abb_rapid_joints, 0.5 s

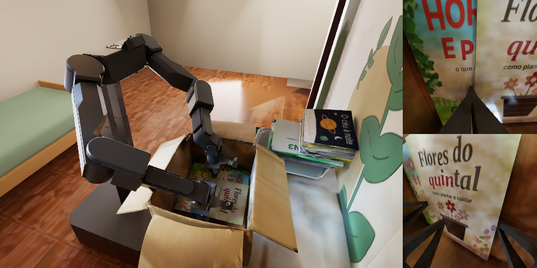R joints -61 42 89 -60 -113 -1 59, 498 -261 50, -3 48 -88, 6 -88 -48, 94. L joints 63 11 -93 51 101 64 -49, 480 -93 41, 7 -2 -100, 7 -100 2, 0. Camera 682 -800 768, -29 77 -56, 94 35 0
T_ROB_R: MoveAbsJ [-61.3,42.2,89.3,-60.5,-112.6,-0.9,58.7], vmax, fine, tool0;
T_ROB_R: g_MoveTo 94.0;
T_ROB_L: MoveAbsJ [62.9,10.8,-92.5,50.8,101.4,63.8,-49.2], vmax, fine, tool0;
T_ROB_L: g_MoveTo 0.0;

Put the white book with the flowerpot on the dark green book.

T_ROB_R: MoveAbsJ [-61.0,46.3,80.6,-63.5,-118.1,2.0,66.3], vmax, fine, tool0;
T_ROB_R: g_MoveTo 42.0;
T_ROB_L: MoveAbsJ [62.5,10.7,-92.7,50.7,101.3,63.7,-49.1], vmax, fine, tool0;
